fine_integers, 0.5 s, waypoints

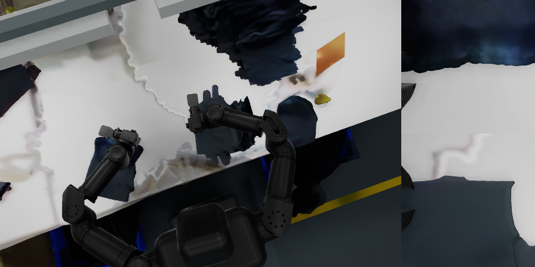R 464 -117 21, 0 -1 -100, -16 -99 1, 22. L 494 205 19, 3 6 -100, 79 -61 -1, 32. Camera 194 -37 1432, 17 -6 -98, -33 -94 0
46436,-11697,2116,31242,-2566,72,2223,49394,20456,1930,-27792,-13725,-877,3218

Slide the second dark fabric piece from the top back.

46472,-11561,2214,31252,-2562,83,0,49388,20490,2010,-27757,-13727,-942,0
